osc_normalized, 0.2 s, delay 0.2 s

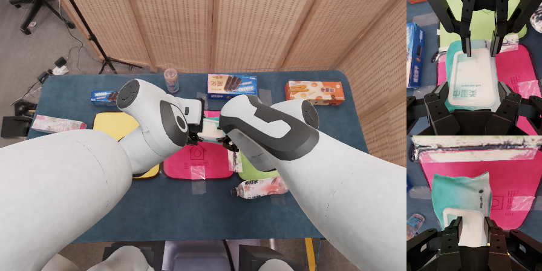R 456 -31 148, 15 50 -85, -99 0 -17, 33. L 468 40 156, 16 -46 -88, -98 0 -18, 70. Camera 193 17 838, 34 2 -94, 8 -100 1

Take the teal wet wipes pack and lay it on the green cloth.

[0.001, -0.003, -0.001, 0.000, 0.007, -0.002, 1.00, -0.005, -0.004, -0.001, -0.002, 0.001, -0.001, 0.23]
